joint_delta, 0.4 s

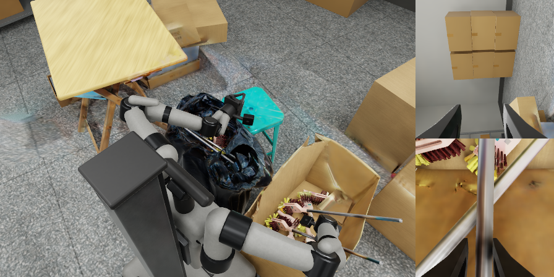R joints -77 60 -103 -89 0 18 -42, 398 -366 465, 11 -19 -97, 99 14 9, 20. L joints -63 73 -67 -139 3 62 19, 493 220 791, 99 14 -9, -9 -2 -100, 34. Camera -227 -322 1695, 42 43 -80, 72 -69 0

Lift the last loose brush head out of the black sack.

R355571513404565468377499 L501500499501501500498501
